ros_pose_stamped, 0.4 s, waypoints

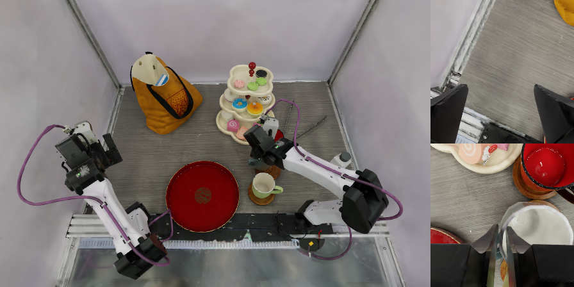R 262 -138 131, 68 -2 -74, -15 -98 -11, 9. L 178 418 248, 69 33 -65, 43 -90 -1, 86. Camera -185 -6 963, 50 4 -86, 1 -100 -4
right_pose: {position: {x: 0.2624, y: -0.1378, z: 0.1310}, orientation: {x: -0.927, y: 0.090, z: -0.363, w: 0.025}}
right_gripper: {position: 0.0091}
left_pose: {position: {x: 0.1783, y: 0.4179, z: 0.2477}, orientation: {x: -0.886, y: -0.197, z: -0.410, w: 0.094}}
left_gripper: {position: 0.0859}

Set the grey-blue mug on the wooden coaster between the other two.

right_pose: {position: {x: 0.2567, y: -0.1547, z: 0.1077}, orientation: {x: -0.934, y: 0.081, z: -0.347, w: -0.031}}
right_gripper: {position: 0.0322}
left_pose: {position: {x: 0.1782, y: 0.4177, z: 0.2477}, orientation: {x: -0.885, y: -0.197, z: -0.410, w: 0.094}}
